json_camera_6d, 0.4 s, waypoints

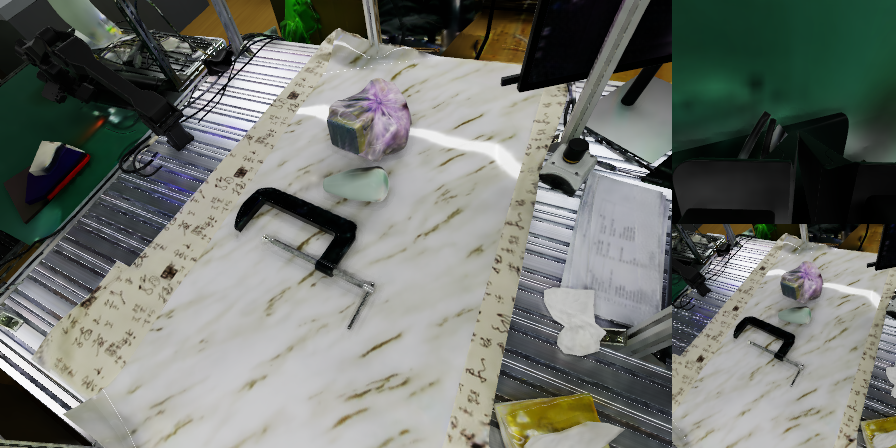R -957 -481 1345, -16 18 97, -89 -45 -7, 1. Camera 686, -18 -52 -83
{"arm": {"position": [-0.957, -0.481, 1.345], "rotation": [-0.424, 0.874, -0.238, -0.891, -0.450, -0.066], "gripper": 0.001}}

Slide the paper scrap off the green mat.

{"arm": {"position": [-0.964, -0.482, 1.349], "rotation": [-0.396, 0.904, -0.163, -0.905, -0.414, -0.097], "gripper": 0.001}}
